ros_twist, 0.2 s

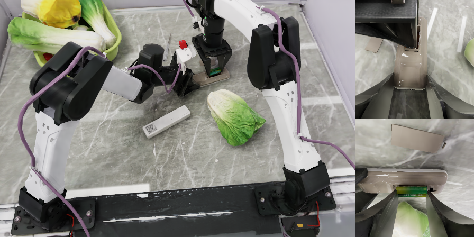R 425 -152 38, -2 -1 -100, 27 -96 0, 43. L 396 -87 24, 30 -90 -30, -95 -32 0, 49. Camera -130 9 715, 48 -4 -87, -8 -100 0

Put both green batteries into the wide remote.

right_twist: {linear: {x: 0.000, y: 0.000, z: 0.000}, angular: {x: 0.00, y: 0.00, z: 0.00}}
right_gripper: {position: 0.036}
left_twist: {linear: {x: 0.000, y: 0.000, z: 0.000}, angular: {x: 0.00, y: 0.00, z: 0.00}}
left_gripper: {position: 0.034}
